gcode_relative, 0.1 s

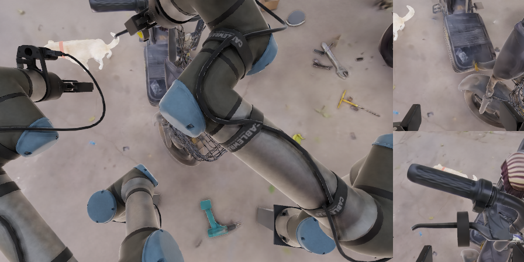R 480 175 1094, 42 57 -71, 71 -69 -14, 88. L 373 440 926, 50 2 -86, 2 -100 -1, 88. Camera 89 -11 1489, 29 9 -95, 12 -99 -6

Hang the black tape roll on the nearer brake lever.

T1 G91 G1 X0.3 Y-0.9 Z-0.1 A-0.1 B-0.2 C-0.1 S87.6
